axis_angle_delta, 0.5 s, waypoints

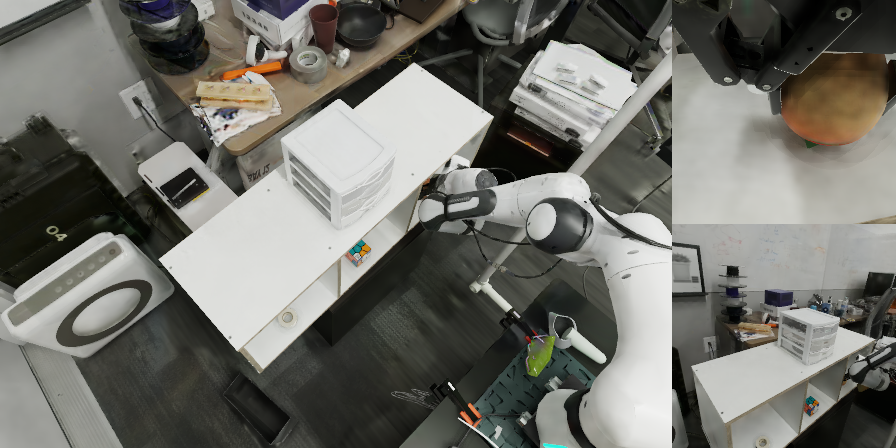R 679 -311 -272, 56 -7 -82, -13 -99 0, 67. Camera 274 392 959, 35 -29 -89, -64 -77 0

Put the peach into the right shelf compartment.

position: 0.4 -0.2 0.0; rotation: 0.43 -0.73 0.53 0.6; gripper: 8.8
